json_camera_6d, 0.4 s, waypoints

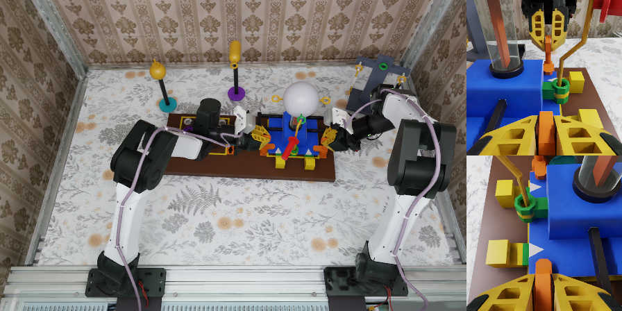R 267 -41 1016, -72 29 63, 9 -86 50, 10. L 94 -50 1025, 99 9 9, -3 86 -51, 9. Camera 959, -3 -50 -87
{"right": {"position": [0.267, -0.041, 1.016], "rotation": [-0.685, -0.421, -0.594, 0.093, -0.860, 0.502], "gripper": 0.010}, "left": {"position": [0.094, -0.050, 1.025], "rotation": [0.124, -0.506, -0.854, -0.035, 0.858, -0.513], "gripper": 0.009}}

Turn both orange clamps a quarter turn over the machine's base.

{"right": {"position": [0.266, -0.039, 1.015], "rotation": [-0.675, -0.408, -0.614, 0.069, -0.864, 0.499], "gripper": 0.000}, "left": {"position": [0.093, -0.047, 1.023], "rotation": [0.121, -0.488, -0.864, -0.061, 0.865, -0.498], "gripper": 0.000}}
